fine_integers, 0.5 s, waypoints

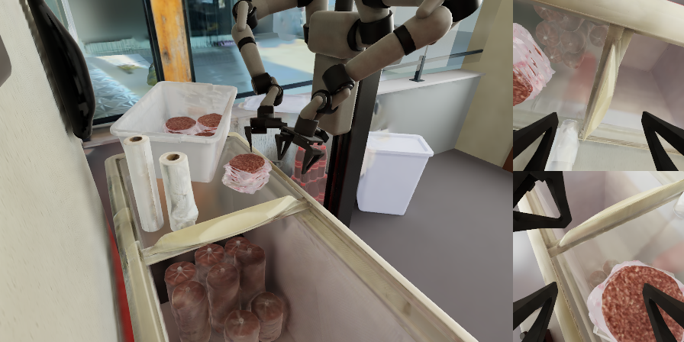R 380 115 124, 33 64 -70, 88 -48 -1, 90. L 369 249 131, 33 0 -94, -24 97 -8, 89. Base. Camera 796 854 538, -40 -77 -51, -89 46 0
37993,11523,12355,-22091,-13109,-9273,8954,36881,24865,13143,-3622,27819,-551,8865,0,0,0

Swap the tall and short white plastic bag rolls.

38001,11532,12368,-22081,-13128,-9272,8858,36881,24854,13147,-3608,27819,-560,8969,97,2394,1
